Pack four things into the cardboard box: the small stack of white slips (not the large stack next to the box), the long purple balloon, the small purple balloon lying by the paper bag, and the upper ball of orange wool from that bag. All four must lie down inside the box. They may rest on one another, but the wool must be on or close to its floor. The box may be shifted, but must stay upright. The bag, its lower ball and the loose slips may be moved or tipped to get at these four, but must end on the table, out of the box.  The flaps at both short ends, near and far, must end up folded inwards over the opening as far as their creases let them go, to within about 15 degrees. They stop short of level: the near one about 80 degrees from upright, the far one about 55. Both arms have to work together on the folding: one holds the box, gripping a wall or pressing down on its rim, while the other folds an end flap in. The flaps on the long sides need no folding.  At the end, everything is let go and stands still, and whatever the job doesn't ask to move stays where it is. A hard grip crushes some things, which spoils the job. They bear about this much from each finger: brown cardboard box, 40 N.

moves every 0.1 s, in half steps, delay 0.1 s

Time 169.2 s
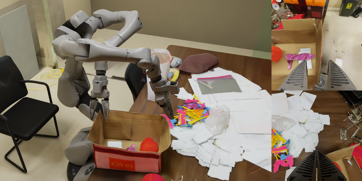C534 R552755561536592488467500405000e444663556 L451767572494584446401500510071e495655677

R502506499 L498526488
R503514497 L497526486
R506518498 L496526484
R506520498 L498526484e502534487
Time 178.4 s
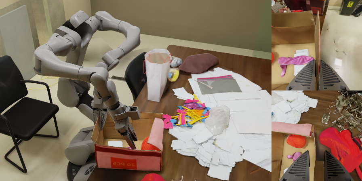C534 R502764522537593495488499401050e397672545 L451779565494584447401499510013e498676673

R515526501
R514526503
R513524502
R511516502
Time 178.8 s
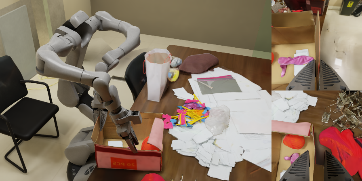C534 R504770521537593495488499401050e399672545 L451779565494584447401499510013e498676673

R510514505
R512514504
R513516502
R513514502
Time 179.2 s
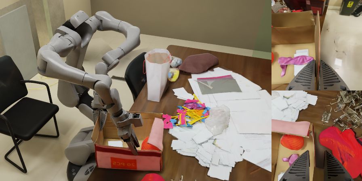C534 R505774521537593495488499401050e401673544 L451779565494584447401499510013e498676673

R512512504e506512498
R510510505e504512499
R500518500
R504514499
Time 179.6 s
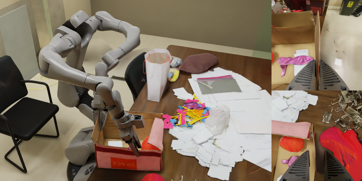C534 R507777522537593495488500401050e403674544 L451779565494584447401499510013e498676673

R508508499
R509504501
R509504501
R510504503
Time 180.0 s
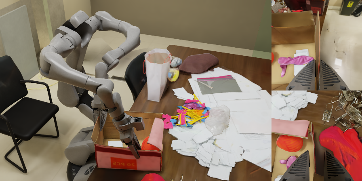C534 R507779521537593495488499401050e404675544 L451779565494584447401499510013e498676673

R510504503
R510504503
R510504503
R510504505
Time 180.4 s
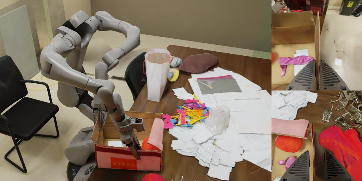C534 R508781521537593495488499401050e404675544 L451779565494584447401499510013e498676673

R510504505
R510506503
R511506502
R510502503
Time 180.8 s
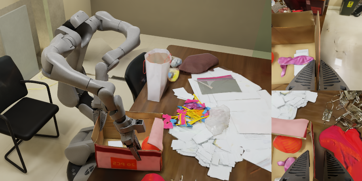C534 R508783521537593495488499401050e405675544 L451779565494584447401499510013e498676673

R508498504501498497495
R506494504501498497495
R505496502499500498490
R505496502500500500490
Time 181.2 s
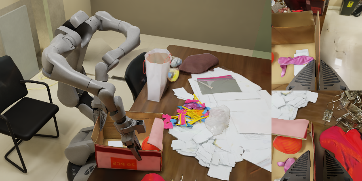C534 R509783521537593495489499401043e406675544 L451779565494584447401499510013e498676673

R503496503502500499490
R503496503502500499490
R503498501500500500490
R502498499500500500490
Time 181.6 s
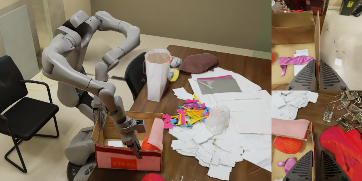C534 R509783521537593496489500401025e406675544 L451779565494584447401499510013e498676673

R502498499500500500490
R501498497499500498491
R501498496497500499493
R500498494498500501494
